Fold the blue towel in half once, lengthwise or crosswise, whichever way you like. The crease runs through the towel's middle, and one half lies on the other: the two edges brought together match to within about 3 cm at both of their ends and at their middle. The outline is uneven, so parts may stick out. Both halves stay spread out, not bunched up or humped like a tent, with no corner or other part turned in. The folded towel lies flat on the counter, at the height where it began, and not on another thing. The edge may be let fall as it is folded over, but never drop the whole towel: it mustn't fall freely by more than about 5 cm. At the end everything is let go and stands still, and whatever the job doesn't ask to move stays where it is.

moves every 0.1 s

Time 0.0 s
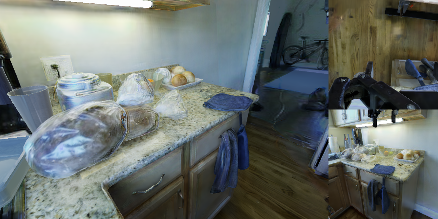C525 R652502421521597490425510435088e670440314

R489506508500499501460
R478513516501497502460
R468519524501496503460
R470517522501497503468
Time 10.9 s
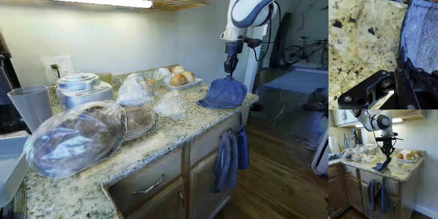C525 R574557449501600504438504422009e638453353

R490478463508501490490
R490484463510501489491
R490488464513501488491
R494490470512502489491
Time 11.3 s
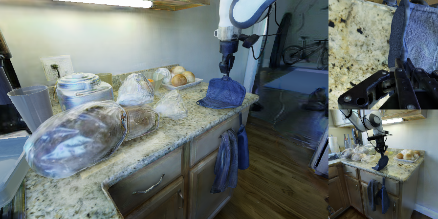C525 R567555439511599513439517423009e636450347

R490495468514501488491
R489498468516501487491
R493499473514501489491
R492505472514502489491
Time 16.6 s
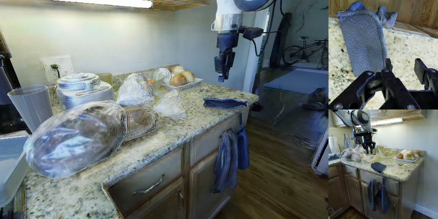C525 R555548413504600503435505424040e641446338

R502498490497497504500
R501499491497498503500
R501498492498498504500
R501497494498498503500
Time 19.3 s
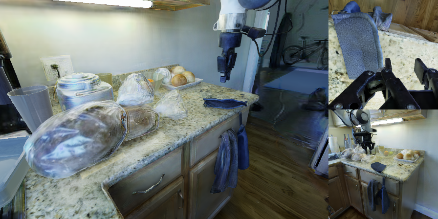C525 R556548411500600500437500422040e643445337

R522515533
R524524536
R523530534
R520533529
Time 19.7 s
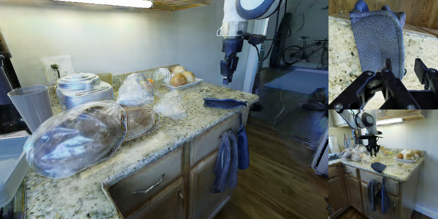C525 R563555422501600500436501423040e641447341

R514539520
R511543513
R508543508
R506532503
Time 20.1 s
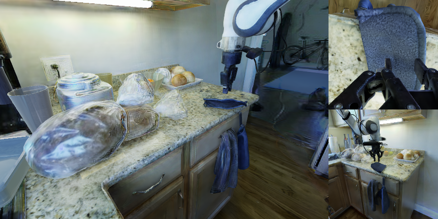C525 R565567427501600500436501423040e638450346

R505527501
R504522499
R504515498
R504515498
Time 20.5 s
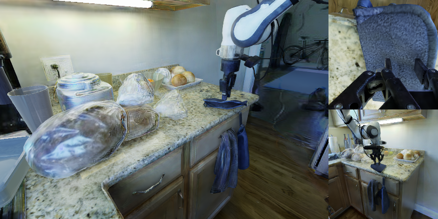C525 R566574427501600500436501423040e635452349

R504514498
R504514498
R504512498
R504511498
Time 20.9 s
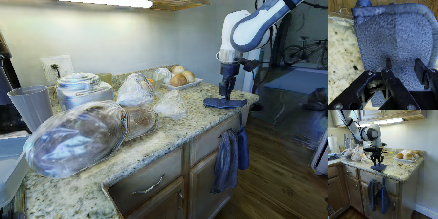C525 R565577427501600500436501423040e634452350

R504510498
R505510497
R505511497
R505511497
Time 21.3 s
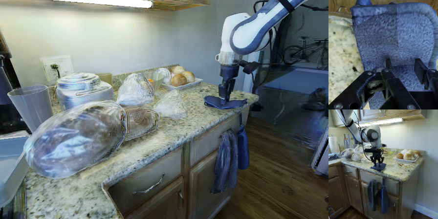C525 R565579427501600500436501423040e634453351

R505509497
R505508497
R506508496
R506508496
R506508496
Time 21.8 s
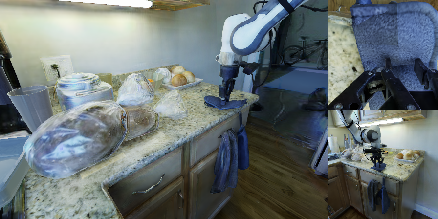C525 R565579428500600501436501423040e634453351

R506507496
R506507496
R506507496
R506495496
R506484496
R506464496
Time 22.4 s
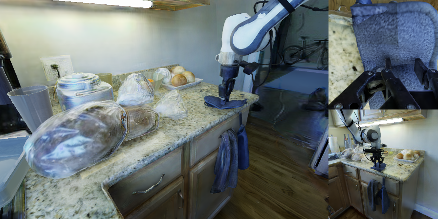C525 R565579428500600501437501423040e634453350

R506445496
R506427495
R507416495
R507435494
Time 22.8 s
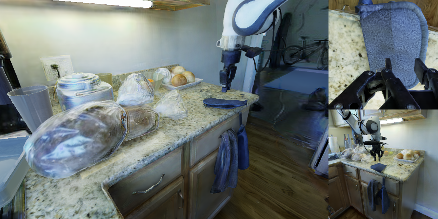C525 R564562428499600501437500423040e638449346

R508459494
R508482494
R508494495
R507497496
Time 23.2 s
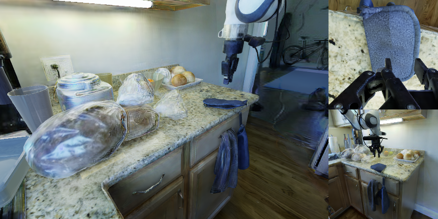C525 R565555427500600500437500423040e641447343

R506496497
R504495499
R502495499
R501495500
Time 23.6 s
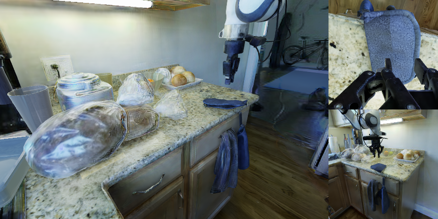C525 R567555427501600499437500422040e641447343

R500496500
R500497500
hold
hold
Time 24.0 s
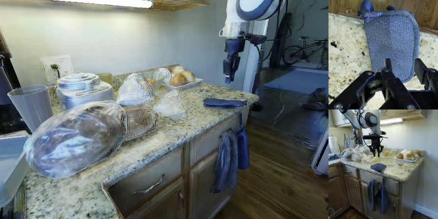C525 R567554427500600500437500422040e642447343

hold
hold
hold
hold
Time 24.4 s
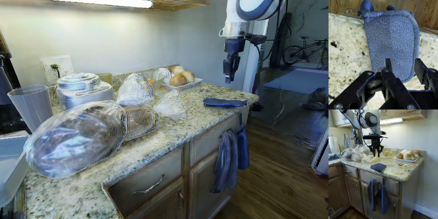C525 R567554426500600500437500422040e642447343

hold
hold
hold
hold
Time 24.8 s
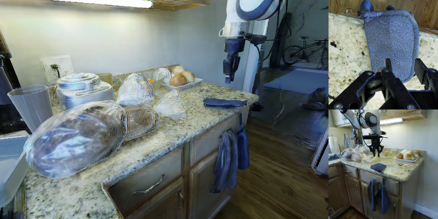C525 R566554426500600500437500422040e642447343

hold
hold
hold
hold
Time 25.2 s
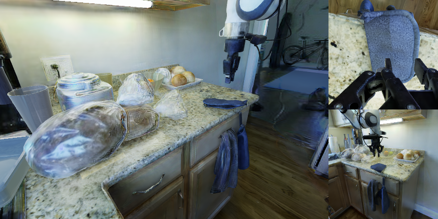C525 R567554426500600500437500422040e642447343

done
